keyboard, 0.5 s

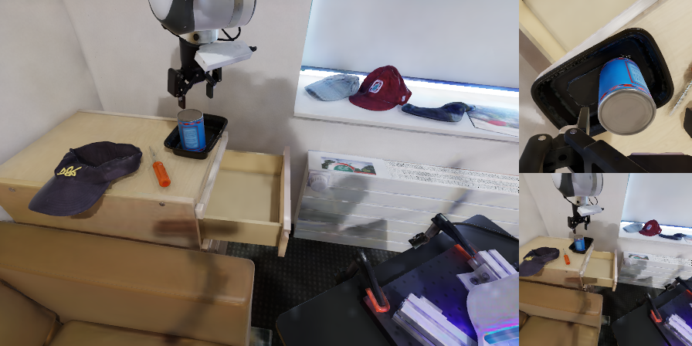R -151 313 635, -13 98 12, -66 1 -75, 89. Camera 478, 4 66 75, 100 -6 0

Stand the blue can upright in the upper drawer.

> a12 f9 w8
